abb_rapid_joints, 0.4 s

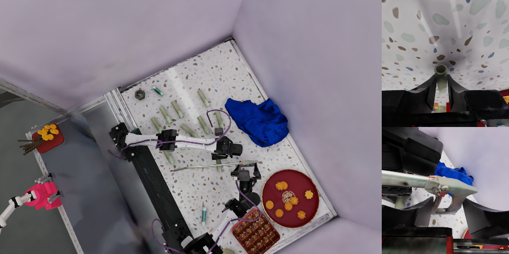R joints 7 101 56 32 -45 -32, 463 -139 177, 60 79 -15, 77 -51 39, 71. L joints -39 151 143 -83 -1 -104, 377 -38 31, 0 2 -100, 91 -42 -1, 25. Camera 219 -13 1434, 9 13 -99, 84 -54 0
T_ROB_R: MoveAbsJ [7.2,100.6,55.7,32.5,-44.8,-32.1], vmax, fine, tool0;
T_ROB_R: g_MoveTo 70.6;
T_ROB_L: MoveAbsJ [-38.6,150.8,143.1,-82.8,-1.0,-103.7], vmax, fine, tool0;
T_ROB_L: g_MoveTo 25.3;

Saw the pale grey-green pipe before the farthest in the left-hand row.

T_ROB_R: MoveAbsJ [7.3,100.9,55.4,32.6,-44.9,-31.3], vmax, fine, tool0;
T_ROB_R: g_MoveTo 30.4;
T_ROB_L: MoveAbsJ [-38.4,149.0,141.5,-81.7,-0.7,-103.9], vmax, fine, tool0;
T_ROB_L: g_MoveTo 0.0;
